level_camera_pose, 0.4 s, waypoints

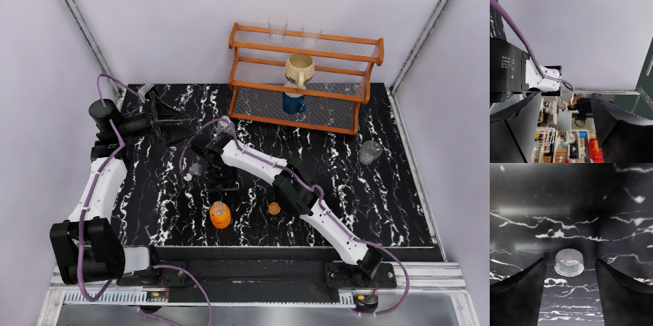R -61 950 465, -6 100 0, -1 0 100, 55. L -155 603 466, 95 0 32, 0 -100 1, 57. Camera 967, -2 86 50, 100 2 0
R485738366494600500499500600055 L461651366595500532500400501057

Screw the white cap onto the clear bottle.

R485738366494600500499500600015 L461651366595500532500400501056
